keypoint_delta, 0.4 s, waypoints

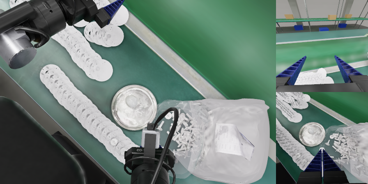R 34 943 19, 2 77 64, 100 0 -4, 5. L -70 785 389, 75 28 60, 62 0 -78, 103. Camera 1002, 0 99 15, 100 0 0

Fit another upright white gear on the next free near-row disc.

R506486488475496499464497506
